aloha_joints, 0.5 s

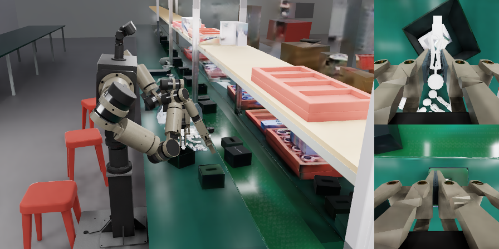R joints 148 -102 41 98 15 -123 -123, 431 -238 157, 44 0 -90, 0 -100 0, 0. L joints -129 -120 160 -80 -27 103 6, 319 -6 106, -1 -24 -97, -100 0 1, 14. Camera 93 -1769 858, 13 93 -34, 99 -14 0
[-2.258, -2.094, 2.787, -1.403, -0.474, 1.803, 0.102, 0.19, 2.586, -1.786, 0.715, 1.709, 0.260, -2.153, -2.138, 0.00]

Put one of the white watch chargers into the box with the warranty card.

[-2.302, -2.107, 2.815, -1.308, -0.581, 1.696, 0.350, 0.13, 2.586, -1.786, 0.715, 1.709, 0.260, -2.153, -2.138, 0.00]
